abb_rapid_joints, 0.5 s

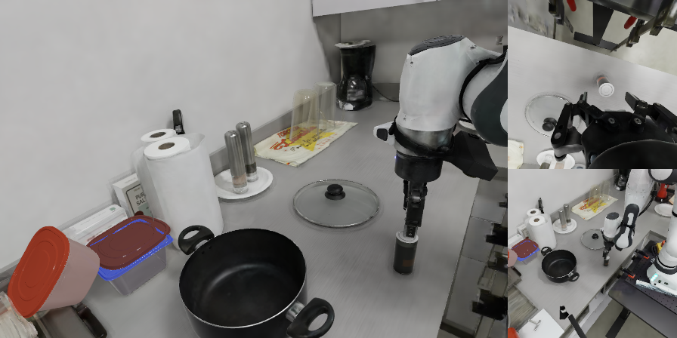R joints 6 16 -3 -161 -17 178 7, 356 52 119, 1 0 -100, -25 97 0, 87. Camera 258 596 529, 60 -66 -45, -78 -62 -13
MoveAbsJ [6.5,15.8,-2.6,-160.8,-17.1,177.7,6.7], vmax, fine, tool0;
g_MoveTo 87.0;

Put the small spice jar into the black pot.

MoveAbsJ [7.4,20.9,-3.3,-158.3,-17.1,179.5,7.1], vmax, fine, tool0;
g_MoveTo 66.4;
